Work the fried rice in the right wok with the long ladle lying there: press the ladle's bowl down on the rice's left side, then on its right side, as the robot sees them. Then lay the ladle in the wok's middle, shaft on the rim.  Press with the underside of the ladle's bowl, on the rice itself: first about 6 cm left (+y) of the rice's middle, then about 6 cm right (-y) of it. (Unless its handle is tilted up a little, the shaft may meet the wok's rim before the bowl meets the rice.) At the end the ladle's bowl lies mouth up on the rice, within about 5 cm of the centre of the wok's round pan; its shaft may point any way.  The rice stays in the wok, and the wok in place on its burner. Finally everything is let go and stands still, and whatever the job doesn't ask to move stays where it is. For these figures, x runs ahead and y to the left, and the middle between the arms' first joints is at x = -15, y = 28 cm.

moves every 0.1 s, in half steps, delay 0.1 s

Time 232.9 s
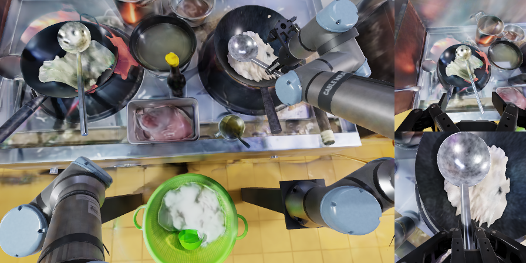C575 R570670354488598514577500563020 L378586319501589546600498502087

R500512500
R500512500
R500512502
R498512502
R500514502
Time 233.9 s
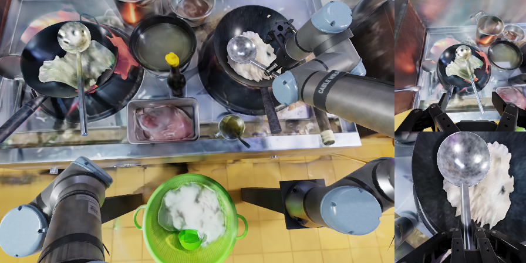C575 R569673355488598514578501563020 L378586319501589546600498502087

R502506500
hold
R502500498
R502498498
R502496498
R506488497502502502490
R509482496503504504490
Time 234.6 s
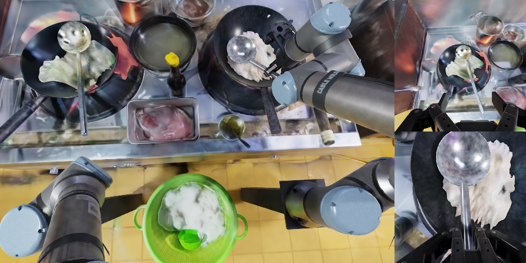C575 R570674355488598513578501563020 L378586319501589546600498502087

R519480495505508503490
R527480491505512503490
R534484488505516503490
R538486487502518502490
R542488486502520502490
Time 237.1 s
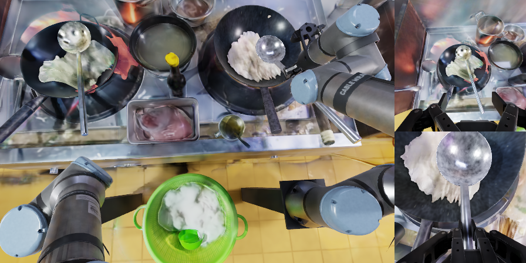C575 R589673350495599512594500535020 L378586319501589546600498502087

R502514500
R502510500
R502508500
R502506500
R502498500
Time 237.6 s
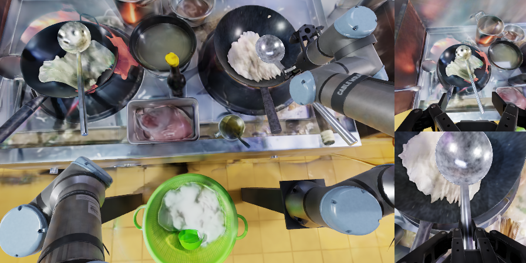C575 R589674350495599512594500535020 L378586319501589546600498502087

R502490500
R500482500
R498474502502498502490
R495470505505498503490
R491470508507496503490
R493476507507496503490
R495484505
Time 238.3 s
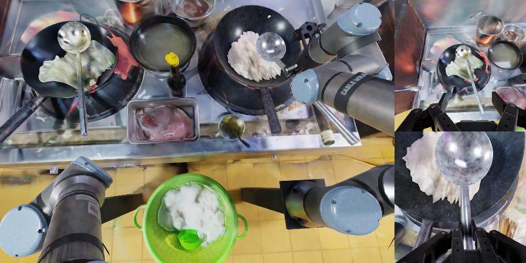C575 R589670351494599513593500536020 L378586319501589546600498502087

R495490505
R496494503
R498496500
hold
hold
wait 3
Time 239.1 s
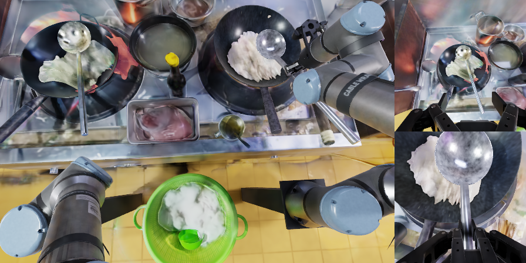C575 R588669351494599515593500537020 L378586319501589546600498502087

hold
R491504506500498500490
R484506513502494502490
R477508518504492501490
R472512525509490503490
R472516525511488504490
R472520525511488506490
R479518518509492505490
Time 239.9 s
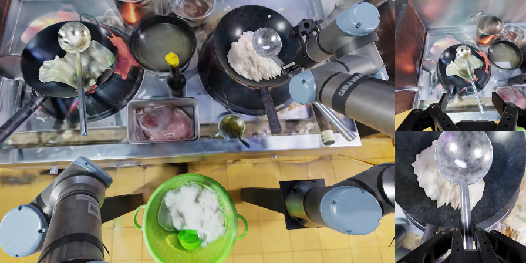C575 R585670354492598518591500540020 L378586319501589546600498502087

R482520515509492505490
R484520515509494505490
R486520513509494505490
R486520513509496505490
R488520510509496505490
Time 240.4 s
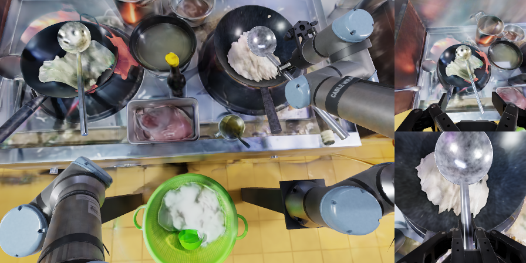C575 R582673357488597522590501544020 L378586319501589546600498502087

R490520510509496505490
R490518510507496503490
R491518508507496503490
R493518507505498503490
R495516505505498503490
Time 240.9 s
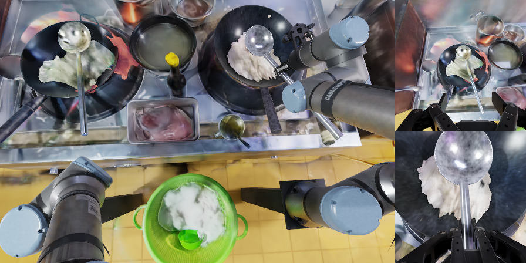C575 R580675358486595526589501546020 L378586319501589546600498502087

R495516505
R497514505504498501490
R497514505
R499512504
R498510502502500502490
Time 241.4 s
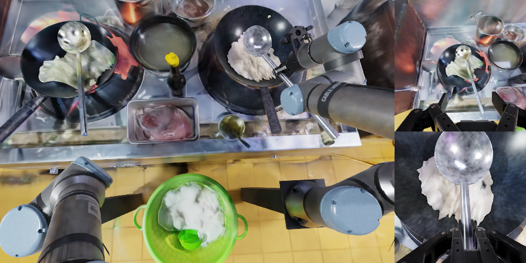C575 R579677359484595528588501547020 L378586319501589546600498502087

R498510502
R498510502
R498510502502500502490
R500510502
R500510502
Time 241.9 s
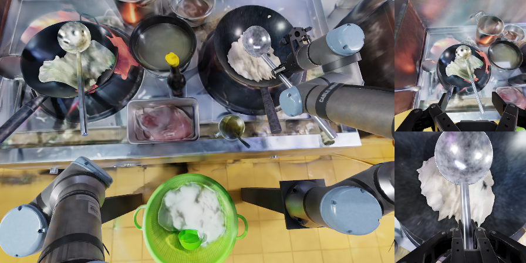C575 R579679359484594529588501547020 L378586319501589546600498502087

R500510502
R500510502502500502490
R500510502
R500510502
R500510500
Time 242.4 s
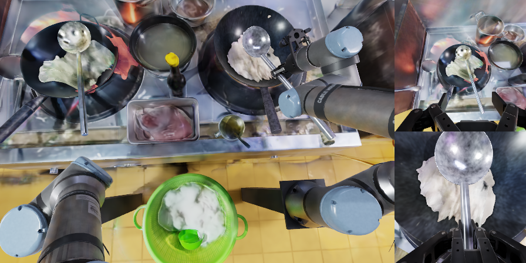C575 R579680359483594530588501547020 L378586319501589546600498502087

R500508500
R502506500
R502504500
hold
R502502500502500500540
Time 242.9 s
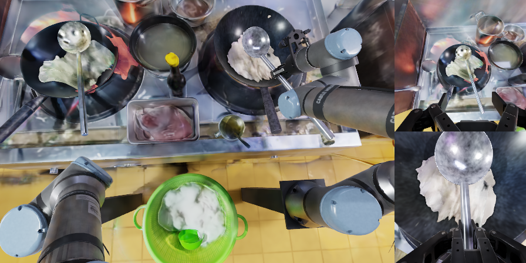C575 R579680359483594530588501547020 L378586319501589546600498502087

R502500500502500500540
R502500500500500500540
R500500500500500500540
R500488500500500500540
R500476498500500500540
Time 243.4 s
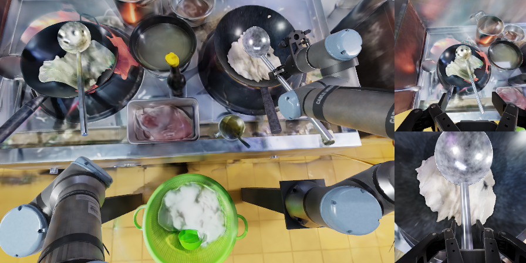C575 R579681359483594531588501547058 L378586319501589546600498502087

R500464498500500500529
R500452500500500500527
R500448500500500500519
R500446498500500500505
R502452498
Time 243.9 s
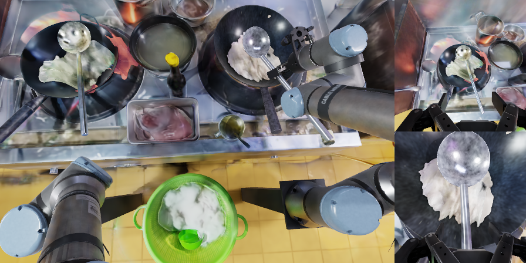C575 R579675359483594530588501547087 L378586319501589546600498502087

R502454498
R502452498
R502452498
R503448495
R503448495
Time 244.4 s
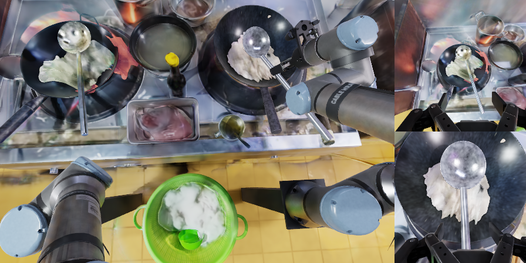C575 R580669358483594530588501547087 L378586319501589546600498502087

R503446495
R501452496
R502464498
R500476498
R500484500
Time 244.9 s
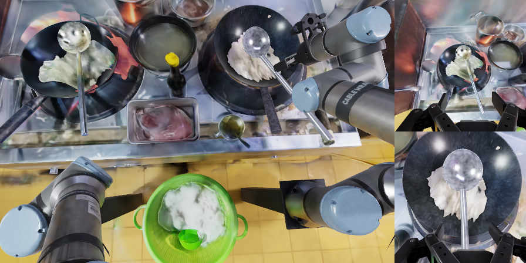C575 R580663357483594530588500547087 L378586319501589546600498502087

R500490500
R498492500
R498494500
R498496500
hold
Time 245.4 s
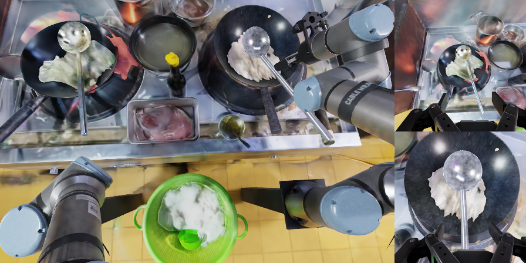C575 R580661357483594530588500547087 L378586319501589546600498502087

hold
hold
hold
hold
hold
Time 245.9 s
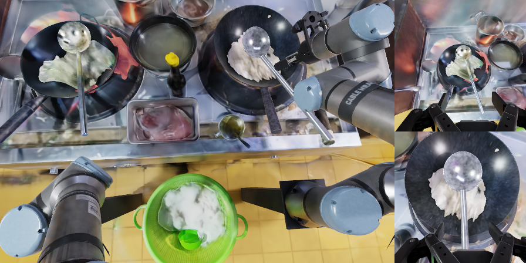C575 R580661357483594530588501547087 L378586319501589546600498502087

hold
hold
hold
hold
hold
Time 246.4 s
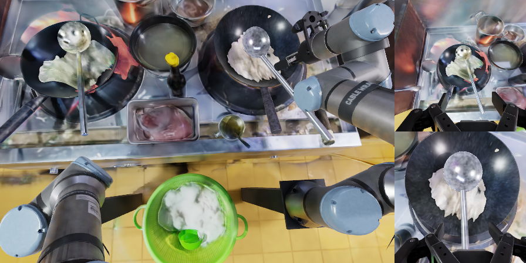C575 R580661357483594531588501547087 L378586319501589546600498502087

hold
hold
hold
hold
hold
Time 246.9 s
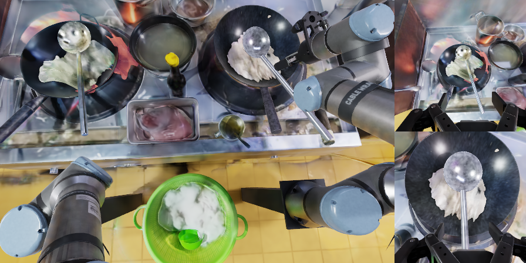C575 R580661357483594531588501547087 L378586319501589546600498502087

done
